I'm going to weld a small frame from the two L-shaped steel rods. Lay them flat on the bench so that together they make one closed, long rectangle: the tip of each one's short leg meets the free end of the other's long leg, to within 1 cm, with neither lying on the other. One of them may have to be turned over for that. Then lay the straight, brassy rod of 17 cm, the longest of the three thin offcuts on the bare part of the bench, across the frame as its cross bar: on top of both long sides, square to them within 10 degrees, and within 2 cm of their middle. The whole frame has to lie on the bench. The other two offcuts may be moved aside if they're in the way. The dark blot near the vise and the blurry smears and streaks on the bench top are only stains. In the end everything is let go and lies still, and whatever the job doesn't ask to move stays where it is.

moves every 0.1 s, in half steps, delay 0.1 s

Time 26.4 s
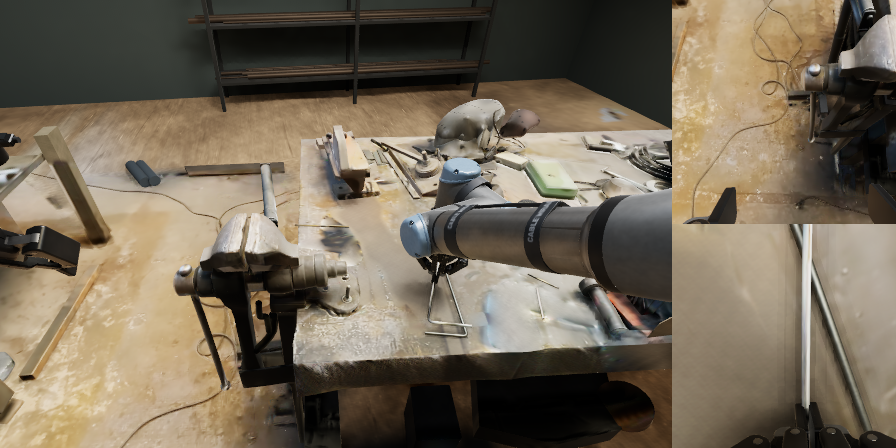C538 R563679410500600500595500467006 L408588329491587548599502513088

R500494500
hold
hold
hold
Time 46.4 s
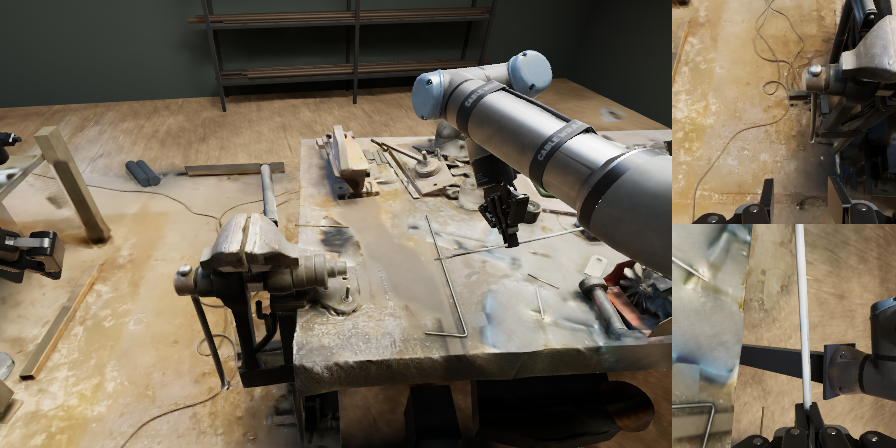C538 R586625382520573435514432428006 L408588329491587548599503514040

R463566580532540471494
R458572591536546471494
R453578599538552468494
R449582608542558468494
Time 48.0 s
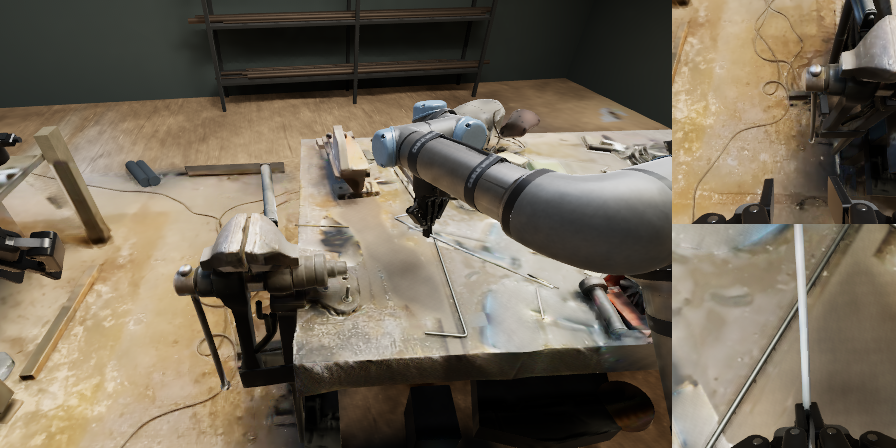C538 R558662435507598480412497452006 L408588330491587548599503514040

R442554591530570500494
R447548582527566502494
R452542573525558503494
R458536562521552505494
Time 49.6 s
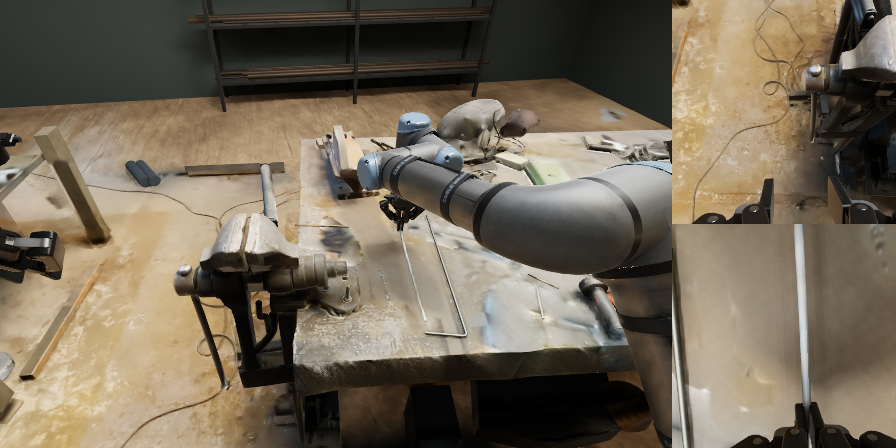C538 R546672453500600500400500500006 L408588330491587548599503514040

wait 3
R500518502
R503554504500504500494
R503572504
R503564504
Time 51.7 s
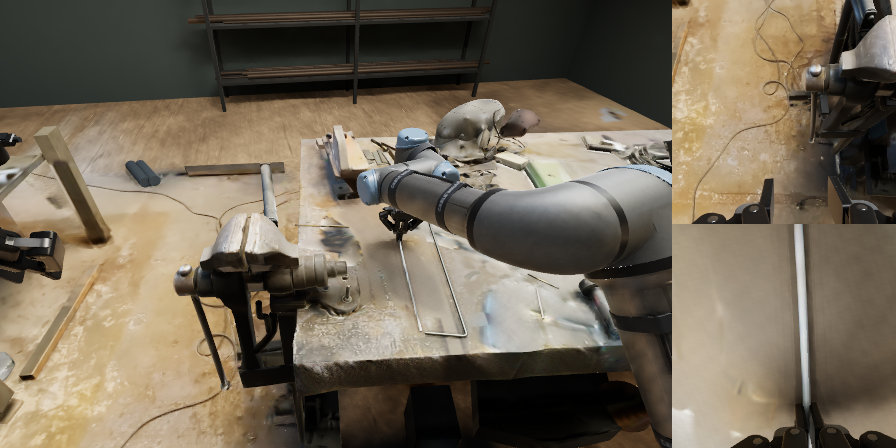C538 R546682453500600500400500502013 L408588329491587548599503514040

R510498499500500500496
R510498499500500500490
R510498499500500500490
R508498497500500500490
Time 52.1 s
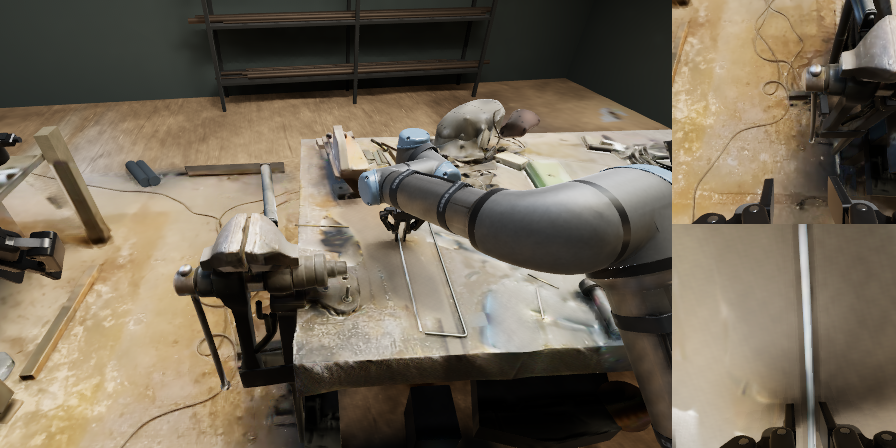C538 R547682453500600500400500502016 L408588329491587548599503514040

R508496497
R508496497
R510496497
R508496497
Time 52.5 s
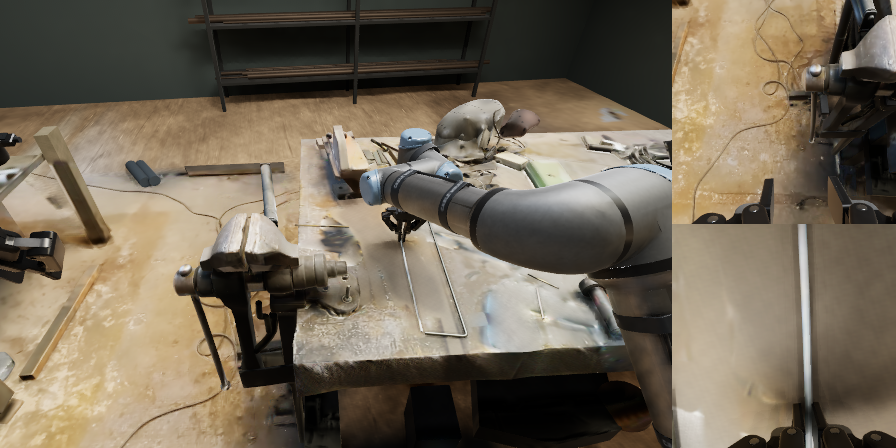C538 R548682453500600500400500502009 L408588329491587548599503514040

R506496499
R502496500
hold
hold
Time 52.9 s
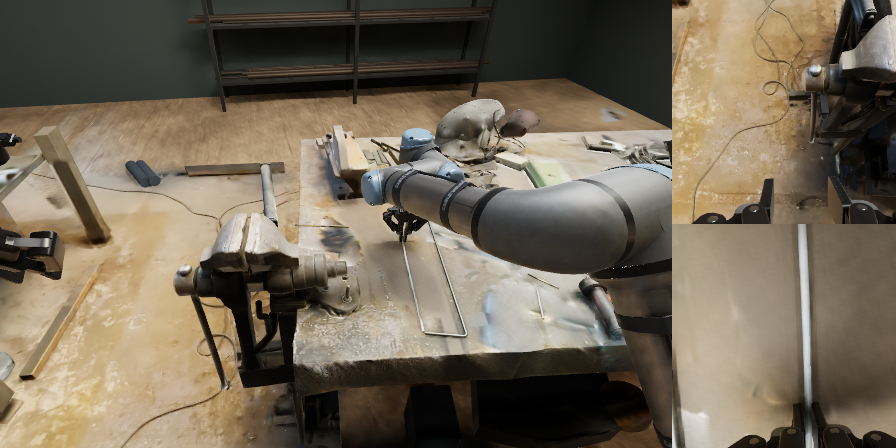C538 R549682453500600500400500502009 L408588329491587548599503514040

hold
hold
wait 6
R500490500500500500540
R500476500500500500540
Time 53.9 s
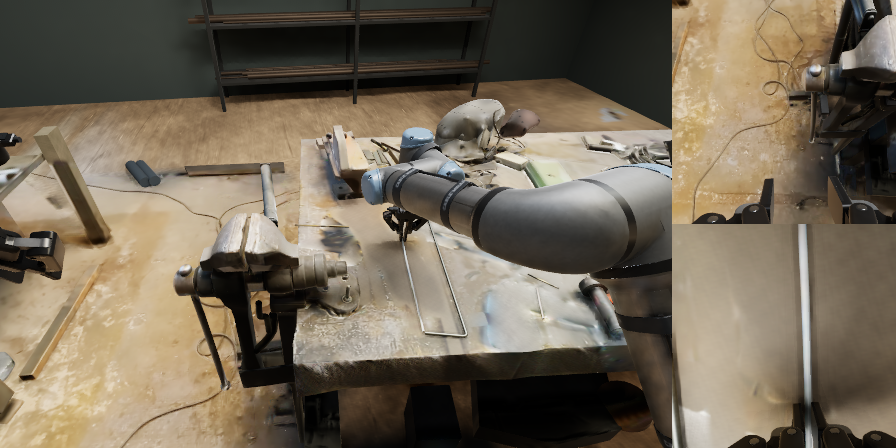C538 R549681453500600500400500502009 L408588329491587548599503514040

R500472500500500500540
R500474500500520500540
R500482500500542500540
R500490500500578500540
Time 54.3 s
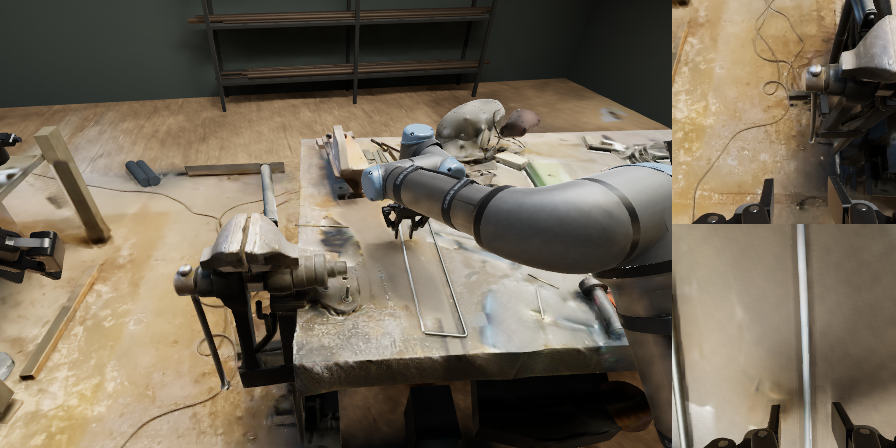C538 R549678453500600500400500506050 L408588329491587548599503514040

R500496500500608500537
R500498500500630500537
R500498502500644500528
R500500502500634500512
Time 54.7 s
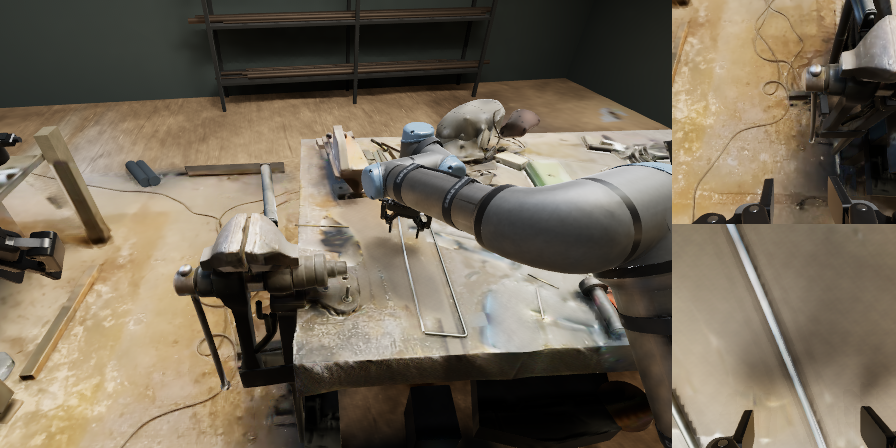C538 R549678453500600500413500549085 L408588329491587548599503514040

R500500502500620500500
R500500500500586500500
R500500500500554500500
R500502500500530500500
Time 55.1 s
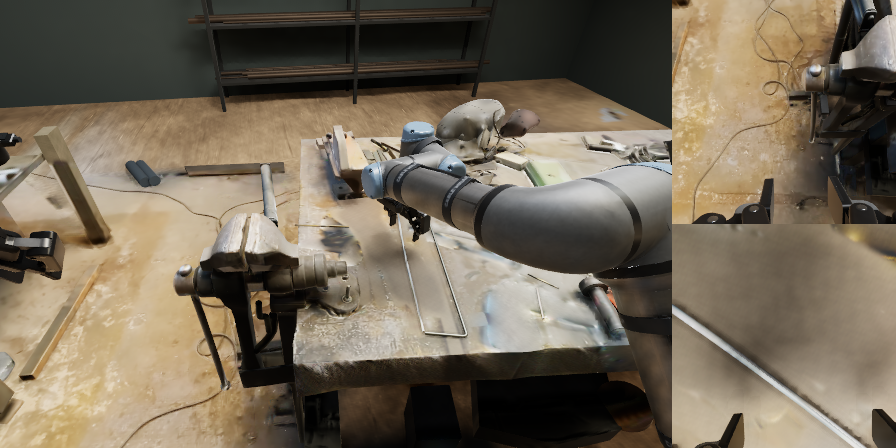C538 R549677453500600500444500583087 L408588329491587548599503514040

R500502500500514500500
R495502505500510500500
R474502518500514500500
R446502536500522500500
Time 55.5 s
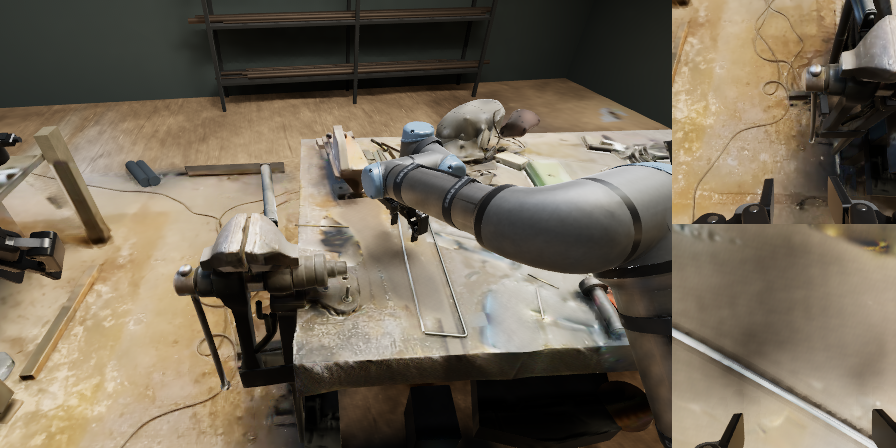C538 R549677453500600500450500587087 L408588329491587548599503514040

R412506553500532500500
R380510567498542500500
R355514573498552500500
R338518571498558500500
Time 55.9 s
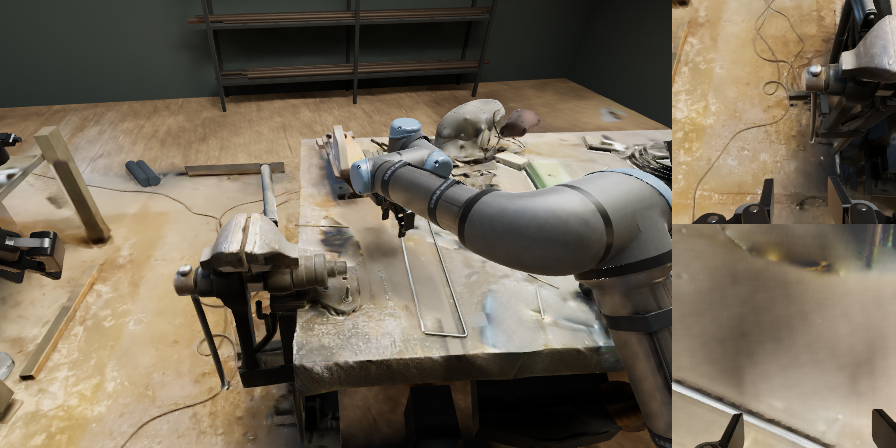C538 R538677460500600500463500593087 L408588329491587548599503514040

R333522562500560500500
R337526549500560500500
R351526535500556500500
R374526522500548500500
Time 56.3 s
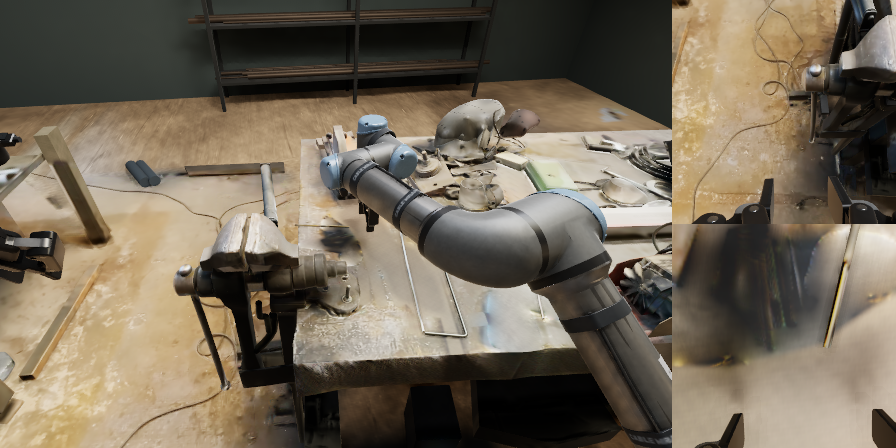C538 R520679467499600500485500599087 L408588329491587548599503514040

R407522511500536498500
R438518505498524498500
R464514501498512498500
R482510501498506500500
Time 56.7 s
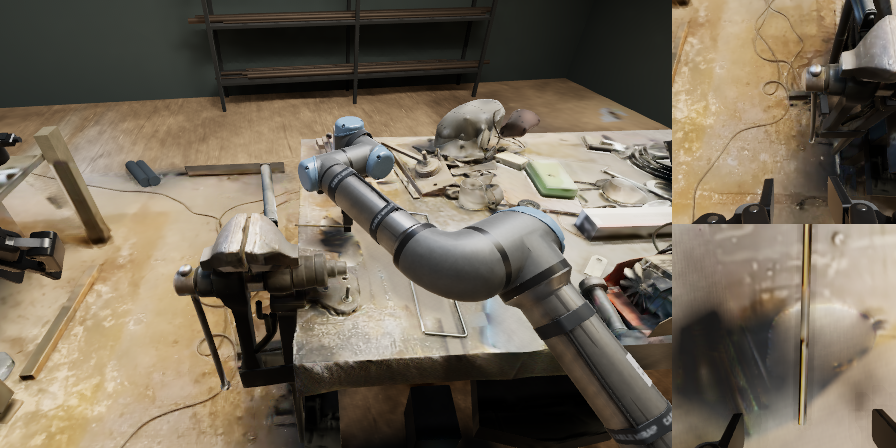C538 R507681469500600500503500600087 L408588329491587548599503514040

R492508499
R496508499
R498506498
R498506500
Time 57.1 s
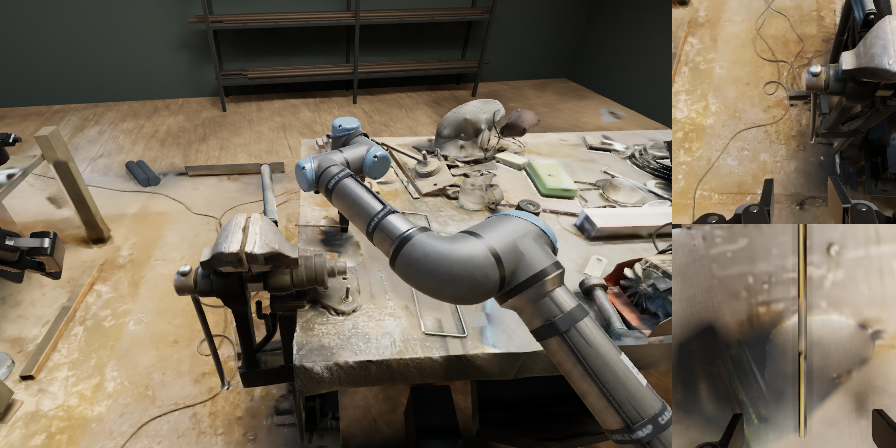C538 R507681469499600500504500600087 L408588329491587548599503514040

R498504500
hold
hold
hold
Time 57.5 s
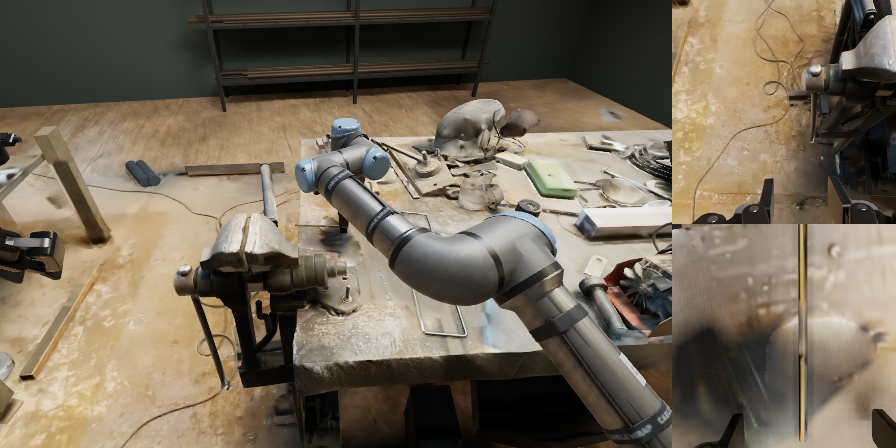C538 R506682469499600500504500600087 L408588329491587548599503514040

hold
hold
R502498498502502500460
R502498498502502500460
R502498498502502500460
